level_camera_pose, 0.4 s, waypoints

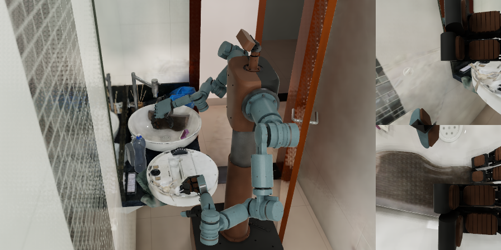R -132 1240 1813, 40 90 16, 83 -28 -47, 72, tips -76 -64 115, -93 -150 119, -67 -156 116, -14 -82 62, 5 -92 53. L -19 1121 1080, -94 33 -11, -12 1 99, 147, tips -81 47 121, -118 210 87, -92 222 82, -12 82 61, 8 92 53. Camera 1307, 0 56 83, 100 0 0
R467810703540590516583472453072t500500500i500500500m500500500r500500500l500500500 L495780520406533489488501599147t500500500i500500500m500500500r500500500l500500500

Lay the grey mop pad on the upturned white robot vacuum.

R467810705540589519583473452076t501499499i500501500m500501500l500500499 L495780520406533489488501599146
